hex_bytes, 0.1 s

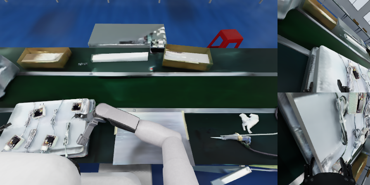R -335 706 239, -66 73 16, -72 -68 16, 70. L -771 705 190, 28 54 79, 79 -60 13, 70. Camera 793, 0 85 52, 100 -1 0

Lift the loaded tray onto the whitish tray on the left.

7FA7DD7CF7FF8058050008197E47E580080080000A
